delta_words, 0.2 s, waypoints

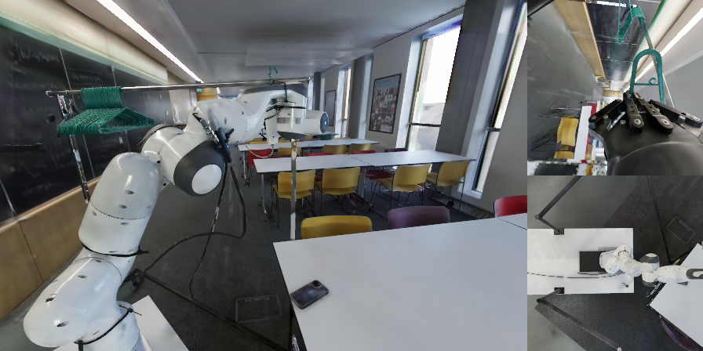R -13 43 1006, -65 0 76, -6 -100 -5, 8. Camera 721, -1 29 96, 100 3 0

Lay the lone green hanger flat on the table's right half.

R up 9 away 4 tipnear 1 ccw 1 close 8
